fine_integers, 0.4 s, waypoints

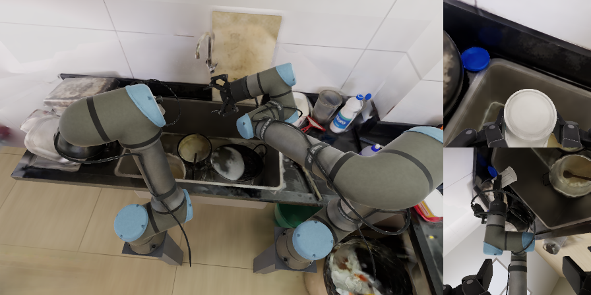R 436 92 356, 2 85 -53, -66 -39 -64, 87. L 628 409 100, 64 2 -77, 29 -93 22, 58. Camera -169 3 1008, 53 3 -85, 9 -100 2
43591,9244,35650,-20109,7711,4071,8656,62785,40895,9999,28064,5390,10268,5770

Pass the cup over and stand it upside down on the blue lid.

43591,9245,35652,-20108,7711,4068,8715,64544,44139,10788,29191,3851,13663,1750
